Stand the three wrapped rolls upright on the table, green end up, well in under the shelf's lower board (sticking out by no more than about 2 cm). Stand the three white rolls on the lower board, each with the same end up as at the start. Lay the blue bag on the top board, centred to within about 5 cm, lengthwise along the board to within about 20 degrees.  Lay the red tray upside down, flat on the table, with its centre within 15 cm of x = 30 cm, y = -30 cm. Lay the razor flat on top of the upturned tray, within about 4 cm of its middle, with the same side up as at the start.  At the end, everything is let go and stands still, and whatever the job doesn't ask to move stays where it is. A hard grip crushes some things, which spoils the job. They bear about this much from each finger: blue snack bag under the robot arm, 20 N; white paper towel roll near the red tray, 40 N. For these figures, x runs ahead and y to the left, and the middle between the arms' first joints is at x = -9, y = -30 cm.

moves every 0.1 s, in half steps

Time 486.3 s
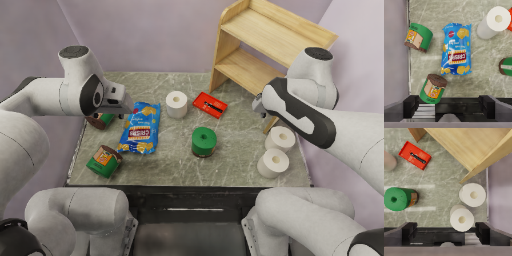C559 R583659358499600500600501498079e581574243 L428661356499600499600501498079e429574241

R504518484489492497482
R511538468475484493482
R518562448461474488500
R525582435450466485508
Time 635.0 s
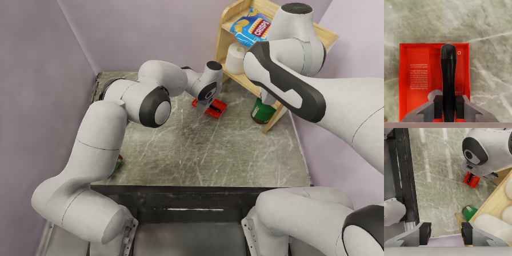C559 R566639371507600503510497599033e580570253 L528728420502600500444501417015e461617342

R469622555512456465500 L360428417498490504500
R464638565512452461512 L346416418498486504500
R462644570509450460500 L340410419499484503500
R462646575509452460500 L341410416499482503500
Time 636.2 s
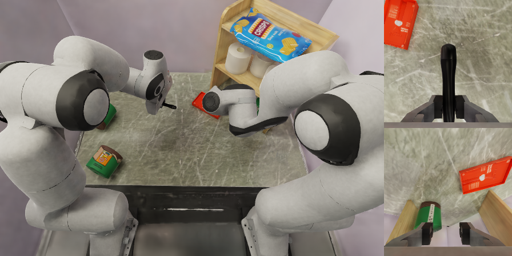C559 R553695395546573551433490574036e574573303 L468698400501600500467500405015e435576311

R454650596515462461500 L352422419498488501500
R456640588515464466500 L360426422499488503500
R461632580514468469500 L371430425499488503500
R475594561509482479500 L413452437498494501500
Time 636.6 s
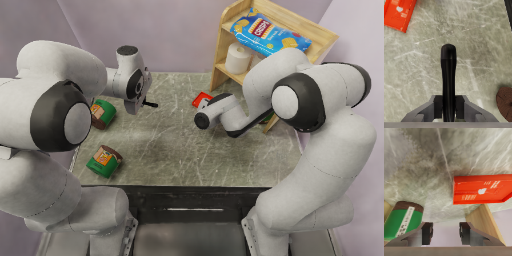C559 R547712404545561565418498558036e571583323 L448688393500600501475501403015e432570298

R487560545506492487500 L449472448
R494530534504498495500 L480488461
R500512528 L493498467
R504508523 L494500473
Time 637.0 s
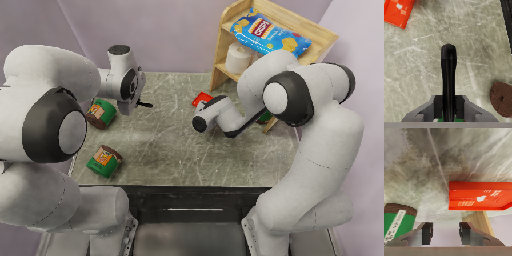C559 R545716407545559567417500555036e569588328 L444686391500600501476501403015e431569292

R505510520 L495498475
R505512516 L494496478
R501514509 L494494482
R499514505 L494492490
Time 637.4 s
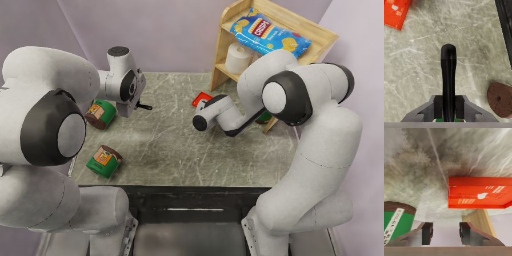C559 R546717409546558568417500556036e569588329 L444686388500600499475499403015e431569291

R497512502 L495494496
R498506501 L497498499
hold
R500496500 L501504502
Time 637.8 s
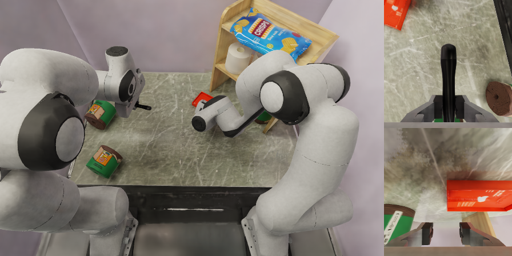C559 R546718409546558567417500556036e569590331 L444685387500600500475500403015e431568289

R502494499 L502504503
R502494499 L502504503
R502496499 L502504503
R501496497 L502504503
R501496497 L502504503
R501496497 L502502503
R501496497 L502502503
R508518507 L502502503
R514542517 L502502503
R516558521 L502502503
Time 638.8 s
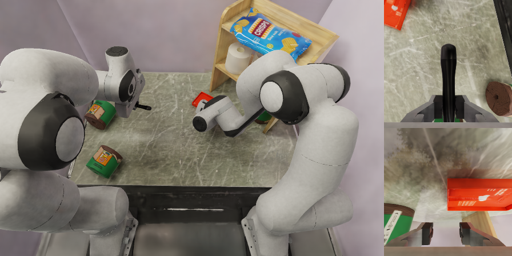C559 R547719410546557568417500556036e569591331 L444685387500600500475500403015e431569289

R515572522 L502502503
R506572518 L500502504
R499566514 L500500504
R494558510 L500500504
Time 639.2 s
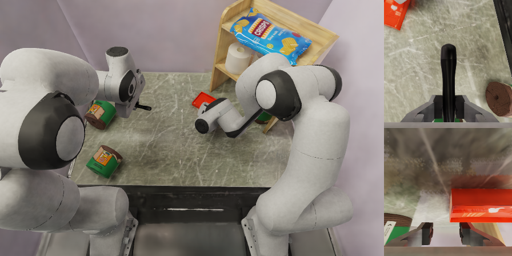C559 R549727412546558568417500556036e569596336 L444685387500600499475499403015e431569290

R493552508 L500500504
R495540507
R495528507
R495518507
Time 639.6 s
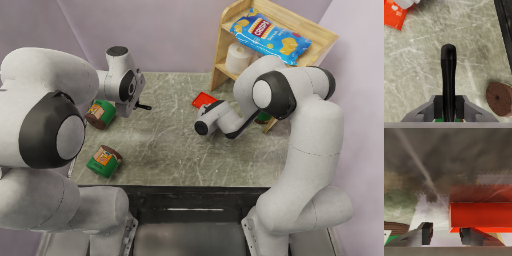C559 R549731412546558568417500556036e568599339 L444685388500600499475499403015e431569290

R497514506
R496512505
R498512504
R497512502
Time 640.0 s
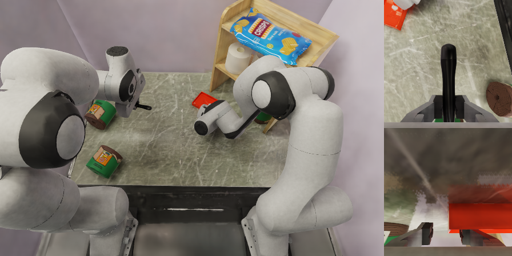C559 R549732412546558568417500556036e568599339 L444685388500600499475499403015e431569290

R497510502
R498508501
hold
hold
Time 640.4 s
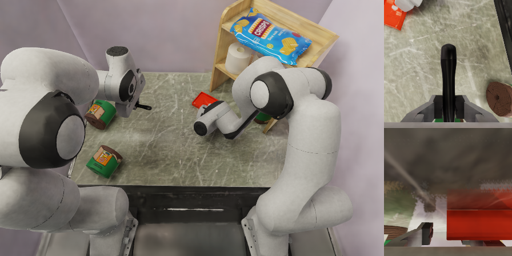C559 R548733412546558567417500556036e568601340 L444685388500600499475499403015e431569290

hold
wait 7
R500496500500500500494
R500496500500500500494
R500496500500500500487
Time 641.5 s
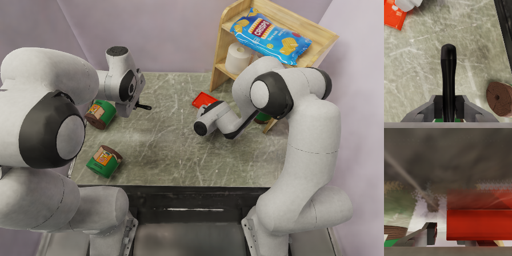C559 R548733413546558567417500556024e568601340 L444685388500600500475500403015e431569290

R500496500500500500487
R500496500500500500487
R500496500500500500495
R500496500500500500494
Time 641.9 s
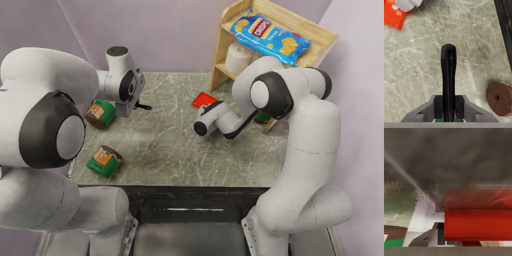C559 R548733413546558568417500556002e568601340 L444685388500600500475500403015e431569290

hold
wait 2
R502476499500500500504
R502458499
R501442497
